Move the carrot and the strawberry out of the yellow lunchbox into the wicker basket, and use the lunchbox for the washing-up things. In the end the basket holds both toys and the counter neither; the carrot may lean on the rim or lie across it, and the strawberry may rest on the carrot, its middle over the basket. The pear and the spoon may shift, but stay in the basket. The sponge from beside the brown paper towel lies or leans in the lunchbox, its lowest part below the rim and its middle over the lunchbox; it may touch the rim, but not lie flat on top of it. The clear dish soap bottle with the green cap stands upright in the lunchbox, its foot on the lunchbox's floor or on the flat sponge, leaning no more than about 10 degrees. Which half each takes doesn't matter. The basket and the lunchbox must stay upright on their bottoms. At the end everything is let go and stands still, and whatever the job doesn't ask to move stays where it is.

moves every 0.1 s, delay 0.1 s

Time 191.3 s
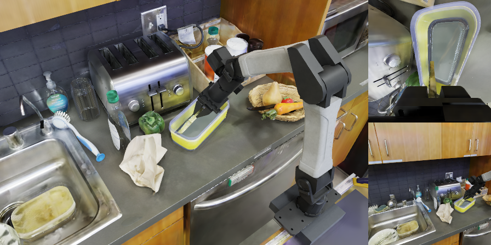C545 R507676433452587512572547449004

R505511492497501498497
R504509492497500498497
R503506495
R501502498
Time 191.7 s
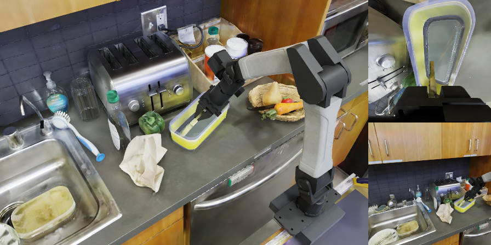C545 R509678432453588511573545448004

hold
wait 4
R500500500500501499533
R500500500500501499533
R500500500500501500527
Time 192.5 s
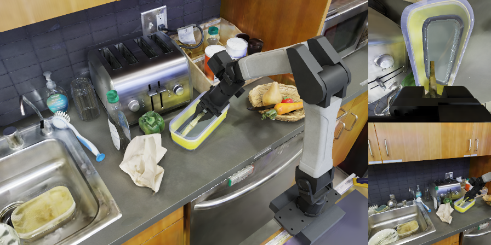C545 R509679432453588511573545448020

R501500501500501499505
hold
hold
hold
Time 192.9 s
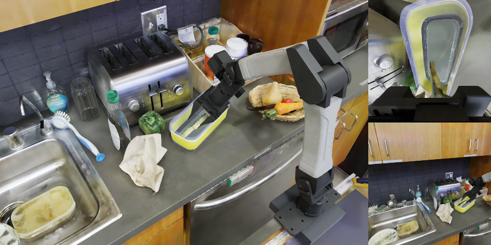C545 R509679431454588510572545447036

hold
R504492498
R507484496
R510475493502498500500
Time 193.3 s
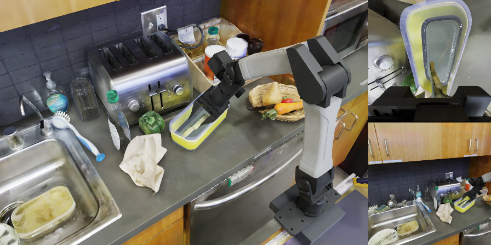C545 R509679432454588511573544447036

R511465490505496499500
R511449491515491498500
R511440492524485496500
R501435488535478492500
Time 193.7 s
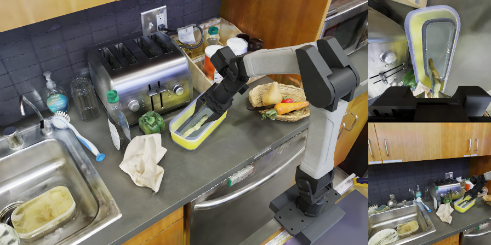C545 R512672429456589513575544451036

R490434483543473490500
R471447473547470487500
R461460471549470486500
R449472473551472486500
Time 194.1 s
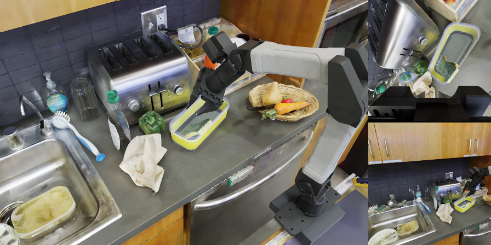C545 R505657420457584534587548493036

R439475478553473489500
R432473483555474491500
R427475485555475492500
R429475495549479494500
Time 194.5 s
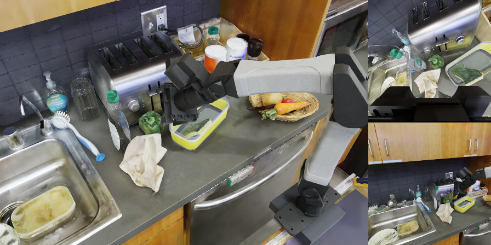C545 R486655404452570554586526543036

R433471503543482497500
R446468517531489501500
R458467526522494503500
R474471522514498504500
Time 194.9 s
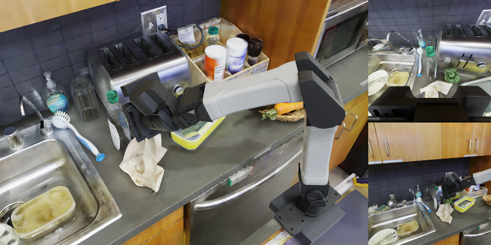C545 R468655400445553564576499565036

R484476515509499504500
R491482509506499503500
R492485506504499503500
R492486505503499503500
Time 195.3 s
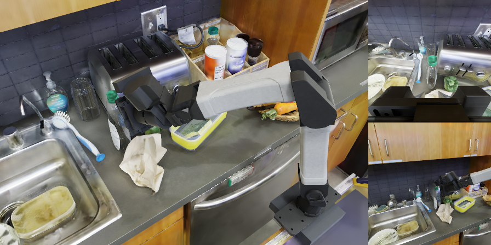C545 R464652403444548567575495566036

R493488504502499503500
R495492503
R498497501
hold
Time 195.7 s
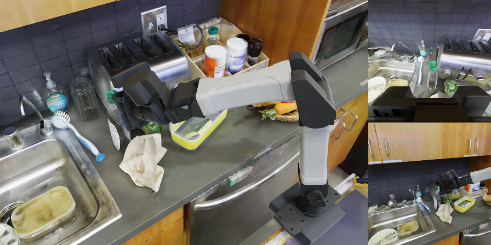C545 R462648404442544568575496566036

R500502499
R500502499
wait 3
R496503505500500500526
R492505512500500500526
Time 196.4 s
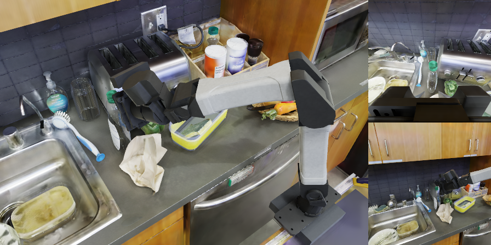C545 R462649404442544568575495566042

R488507518500501500515
R486508521
R483506520
R481504519
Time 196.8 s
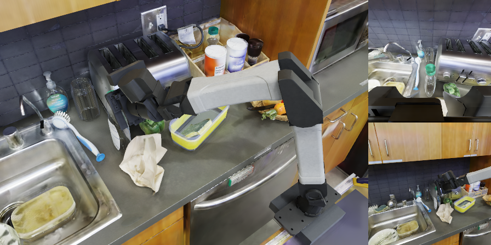C545 R459652411445545570577494564062

R479503518
R478503518500497502500
R480502515
R482502512
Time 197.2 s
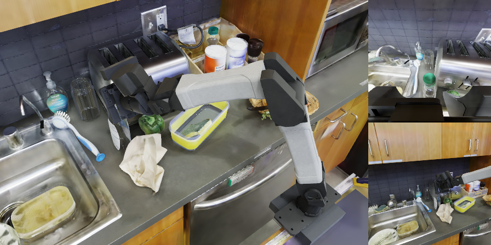C545 R454653418445544570577495564062

R484501510
R486500508
R491501504
R496503501
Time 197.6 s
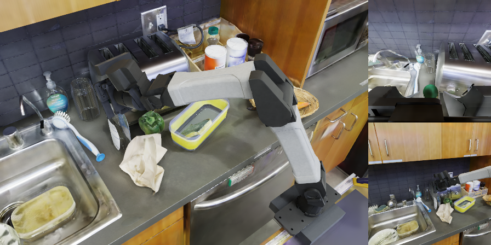C545 R449653423443543570577496564062

R499505498498498498500
R500505497498498498500
R500506497498499498500
R502507497498499497500
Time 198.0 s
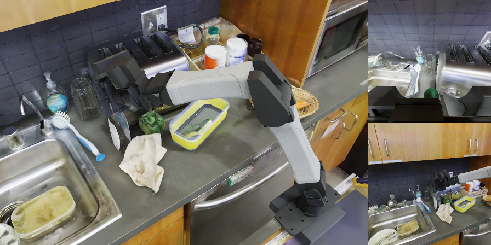C545 R448652423442542570576497565062

R502507497499499497500
R502506498499499497500
R502505498
R502504499
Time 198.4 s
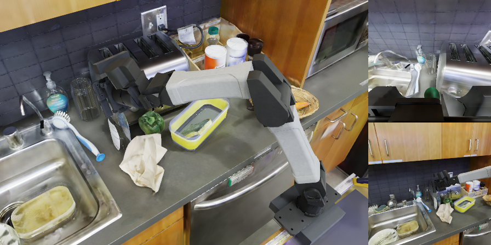C545 R448653423442543569576497565062

R501503499
hold
hold
hold
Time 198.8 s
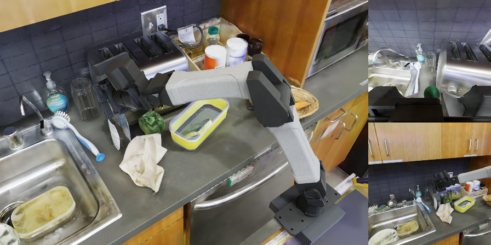C545 R448654423443545569575496566062

hold
R500499500500500500460
R500499500500500500460
R500499500500500500460
R500500500500500500471
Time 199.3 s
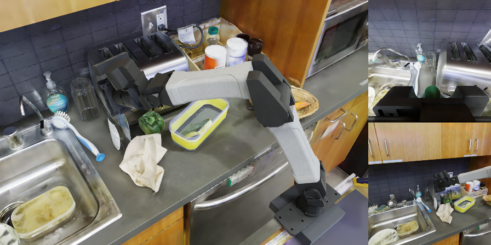C545 R448654423443545569575495566030

R500499500500500501472
R500499500500500501472
hold
R499489499
R498478498
R496464497
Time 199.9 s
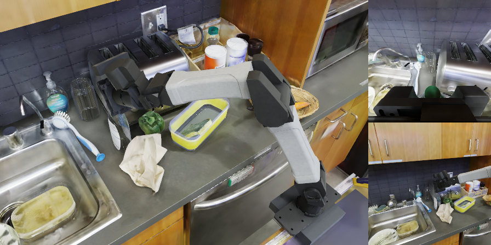C545 R448654423443545569575495566029

R494451497
R496445496
R501447495
R510451488
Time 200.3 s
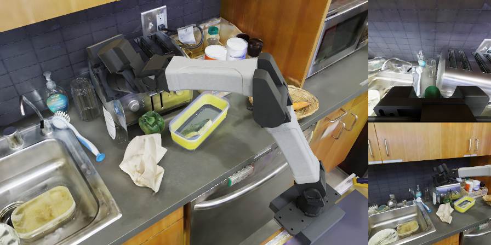C545 R446639423442543569575496566029

R517454482
R527451476499501497490
R534442474499502498490
R550444490500504499490
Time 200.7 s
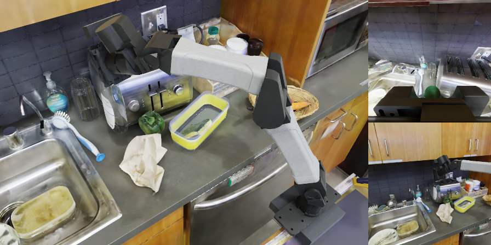C545 R449625419441545568574495567029

R565447507500506502490
R576462525501507502490
R581471539501508503490
R576476546502507504490
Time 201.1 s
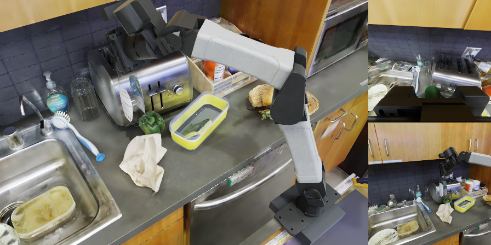C545 R465616420446548569576494565029

R566479544503504506490
R558478539504501508490
R555476537505500509490
R554471538507500510490
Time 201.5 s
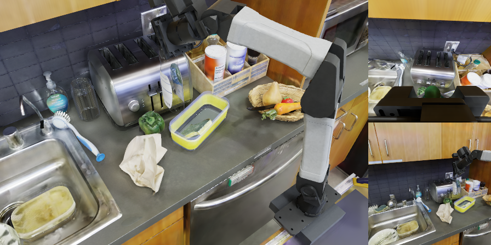C545 R490618436455553572582492557029

R554469539508500510490
R553474538508499510490
R551481536508499509490
R538497526508497507490
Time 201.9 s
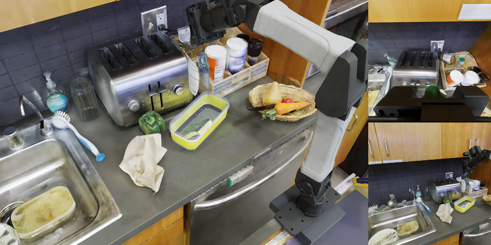C545 R511618451459553574586495551029

R524509517509496507490
R508510508509495506490
R496503502510495507490
R492483503512496509490
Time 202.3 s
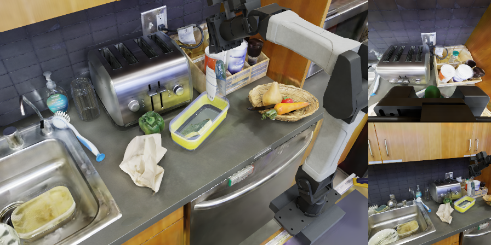C545 R522630457460557572586496551029

R494471504514498509490
R495464503513498509490
R496465502513499508490
R498469501511499507490
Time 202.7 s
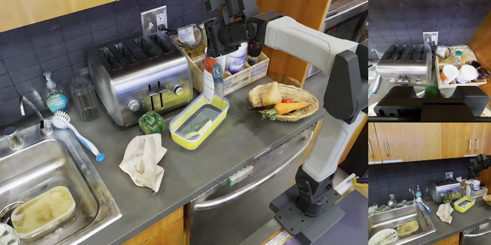C545 R521632457457554572585497552029

R498472500510499506490
R499475501509499506490
R498481501507500504490
R498492502503500502490
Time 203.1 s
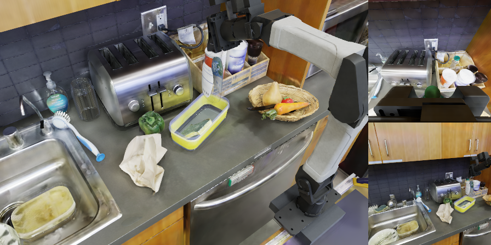C545 R521626457455547576585497553029

R499501502
R500505501
R500505501
R500505501
R500505501
R500505501
R500505501
R500505501
R500505501
R500505501
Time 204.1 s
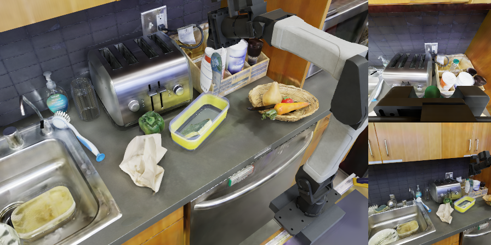C545 R521624457454544577585497553029

R500504500
hold
hold
hold
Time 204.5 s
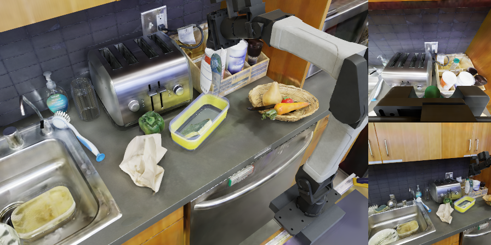C545 R520625458454545577585497553029

R500505500501500501490
R499511502502500502490
R499521502
R498525502503500502490
R498521503504500503490
R497515504506500504490
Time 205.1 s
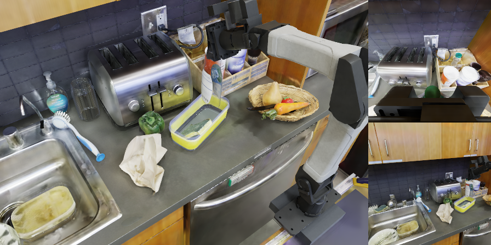C545 R521636457455549575585497553029

R496512505507500505490
R496513505507500505490
R497512505507500505490
R497511505506500504490
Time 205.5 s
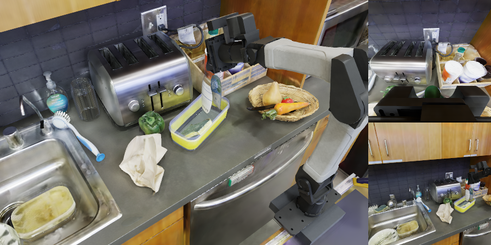C545 R521645457455549575585497553029

R497507505506500504490
R497504505505500504490
R497504505505500503490
R497505505504500503490
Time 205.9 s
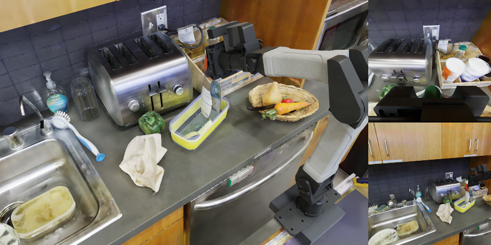C545 R521650456455548575585497553029

R498508504503500502490
R499511503
R498508502
R498504502
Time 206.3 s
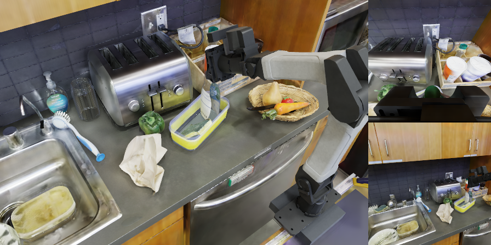C545 R521652457454547576585497553029

R499503501
R500503501
R499503501
R499503501
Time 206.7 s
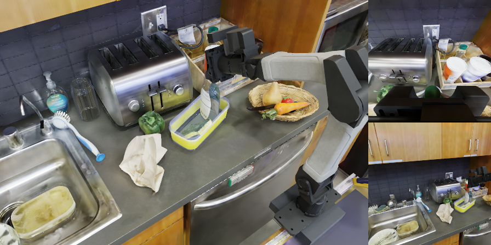C545 R521653457454546576585497553029

R500503501
R500503500
R500503500
R500503499
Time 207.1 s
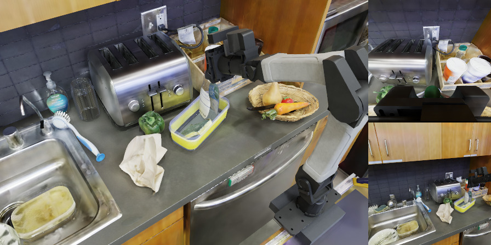C545 R521653457454544577585497553029

R501503499
R501503499
R501503499
R501503499
R501503499
R501503499
R501503499
R500503499
R500503499
R501503499
R501503499
R501503499
R500503499
R501503499
R501502499
R501502499499500499540
R500502499499500499540
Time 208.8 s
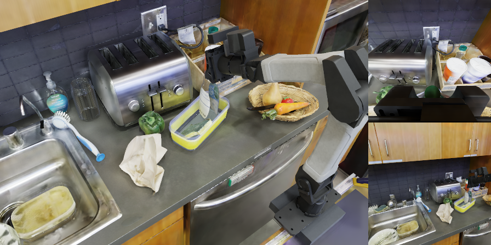C545 R521653457454543577585497553030

R500502499499500499540
R501499499500500500520
R500495499
R500495499
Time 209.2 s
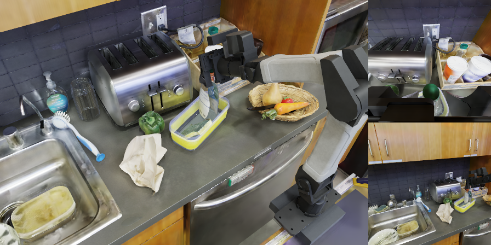C545 R521655457454545576585497553072

R500495500
R504490495
R507486490
R510481485
R511476483
R511474484
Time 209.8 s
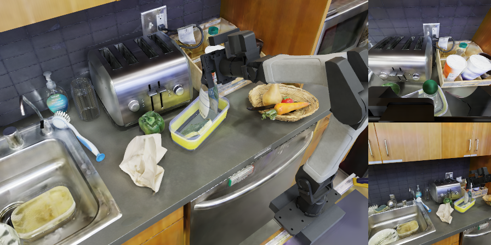C545 R522653455454546576585497553072

R511475484
R510474485
R510469486
R508461489
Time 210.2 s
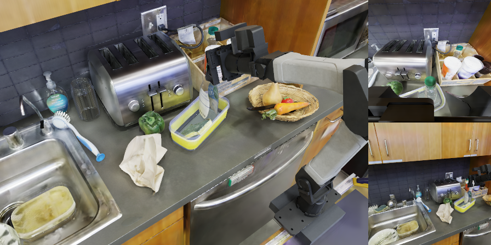C545 R525647450454545576585497553072

R506450492
R504448495503500502500
R504453495503500502500
R503469495
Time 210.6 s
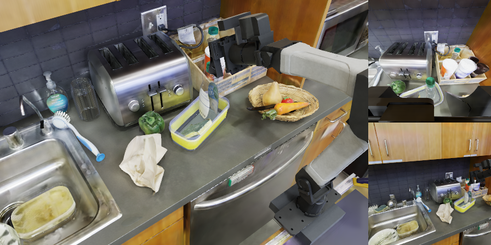C545 R527638448454546576585497553072

R503481495
R502486497
R501483499503500502500
R500481500504500503500
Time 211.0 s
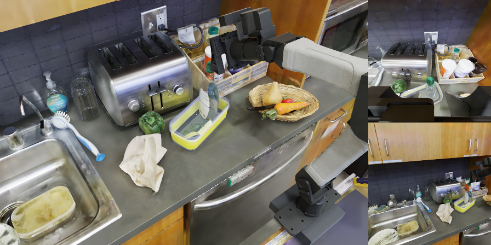C545 R527636447455548575585497553072

R500480500504500503500
R500481500504500503500
R499484501503500502500
R499490501
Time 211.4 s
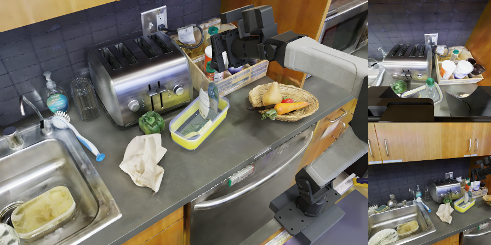C545 R528633447454546576585497553072

R499498501
R500503500
R501505500
R500504500
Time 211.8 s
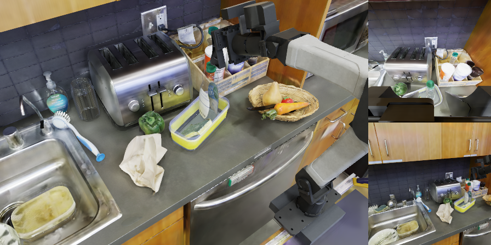C545 R527630447454544577585497553072

R500504500
R500503500
R500503500
R500503500
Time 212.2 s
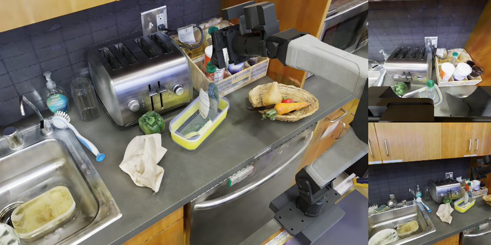C545 R527630447454544577585497553072

R500503500
R500503500
R500503500
R500502500
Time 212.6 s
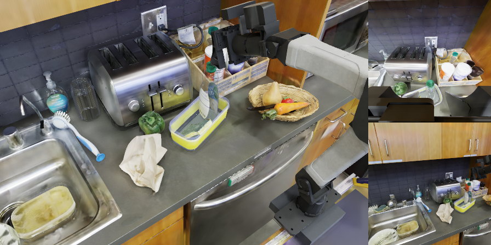C545 R528630447454545577585497553072

R500503500
R500503500
R500502500
R500502500
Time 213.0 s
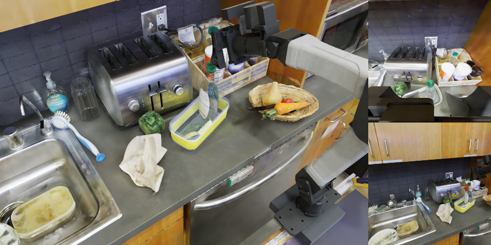C545 R528630447454545577585497553072

R500502500
R500502500
R500502500
R500502500
R500502500
R500502500
R500502500
R500502500
R500502500
R500502500
done
